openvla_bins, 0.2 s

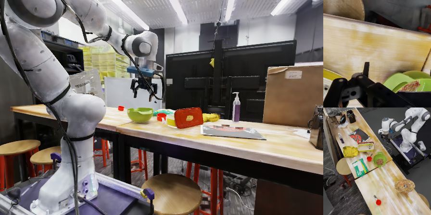R -107 -43 882, -15 95 28, -93 -23 28, 89. Camera 239, 1 -99 -13

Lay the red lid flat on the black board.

166 116 138 123 127 122 255
